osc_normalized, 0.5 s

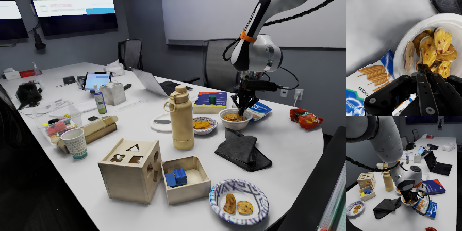R 494 -242 63, 13 12 -98, 63 76 18, 6. Camera 65 546 484, 69 -59 -43, -68 -73 -10

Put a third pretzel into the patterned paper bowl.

[0.020, 0.017, 0.142, -0.005, 0.005, 0.000, 0.87]
